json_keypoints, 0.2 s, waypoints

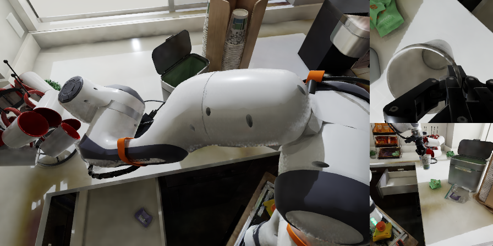R 553 32 165, -2 -28 -96, 7 96 -28, 8. Camera 183 229 789, 36 -47 -81, -81 -59 -1
{"arm": {"points": [556.3, 65.1, 279.8, 552.4, 18.1, 168.5, 554.5, 45.1, 160.7]}}

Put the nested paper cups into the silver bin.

{"arm": {"points": [559.6, 35.9, 319.6, 557.2, -10.3, 208.0, 559.4, 17.3, 200.2]}}
